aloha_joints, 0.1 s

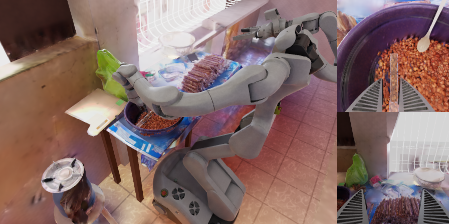R joints -135 -11 136 -168 141 -68 -6, 272 -331 429, 93 -1 -36, 0 -100 1, 119. L joints 17 44 73 -75 -10 25 -76, 582 150 75, 0 -37 -93, -100 1 0, 34. Camera -62 892 916, 41 -63 -66, -84 -55 0
[0.291, 0.765, 1.267, -1.306, -0.173, 0.432, -1.326, 0.28, -2.363, -0.190, 2.378, -2.937, 2.456, -1.193, -0.106, 0.99]

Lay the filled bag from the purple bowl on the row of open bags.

[0.281, 0.767, 1.339, -1.313, -0.230, 0.432, -1.265, 0.29, -2.363, -0.190, 2.378, -2.937, 2.456, -1.193, -0.106, 0.99]
